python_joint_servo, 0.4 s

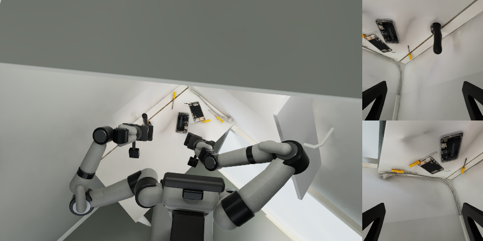R joints -115 43 -119 -146 -39 39 -52, 293 -31 237, 64 -1 -77, 20 97 15, 89. L joints 48 78 110 -140 23 -67 -91, 274 247 319, 54 -4 -84, 1 100 -4, 89. Camera -149 34 1245, 47 3 -88, 10 -99 2
right.servo_j([-2.004, 0.742, -2.083, -2.548, -0.672, 0.680, -0.908])
right.gripper.move(0.089)
left.servo_j([0.844, 1.367, 1.914, -2.439, 0.408, -1.177, -1.585])
left.gripper.move(0.089)

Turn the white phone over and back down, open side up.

right.servo_j([-1.900, 0.456, -1.980, -2.318, -0.650, 0.641, -1.021])
